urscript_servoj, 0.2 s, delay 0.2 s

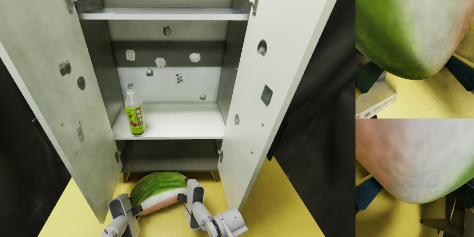R joints -92 111 74 -79 -28 29 -66, 518 -44 61, 79 20 -58, 61 -11 79, 82. L joints -75 -106 135 -97 50 64 21, 445 187 49, 68 -2 -73, -68 -39 -62, 80. Torso joints 283. Base. Camera 56 -1 812, 81 -2 -58, -2 -100 0
servoj([-1.6096, 1.9289, 1.2931, -1.3746, -0.4886, 0.4975, -1.1496]) # right
rq_move(32) # right
servoj([-1.3152, -1.8509, 2.3645, -1.6846, 0.8813, 1.1225, 0.3706]) # left
rq_move(38) # left
set_torso([0.283])
set_base([0.000, 0.000, 0.0000])

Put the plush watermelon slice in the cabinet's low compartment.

servoj([-1.6096, 1.9256, 1.2937, -1.3754, -0.4899, 0.4972, -1.1486]) # right
rq_move(76) # right
servoj([-1.3154, -1.8472, 2.3635, -1.6895, 0.8733, 1.1249, 0.3699]) # left
rq_move(61) # left
set_base([0.000, 0.000, 0.0005])
